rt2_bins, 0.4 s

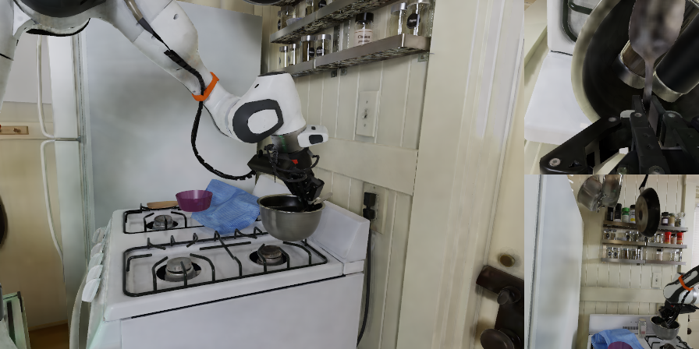R 684 -121 137, 39 -3 -92, 6 100 -1, 10. Camera 74 -656 361, 63 75 -18, 77 -64 4

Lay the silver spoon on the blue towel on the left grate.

0 128 128 130 128 128 128 255
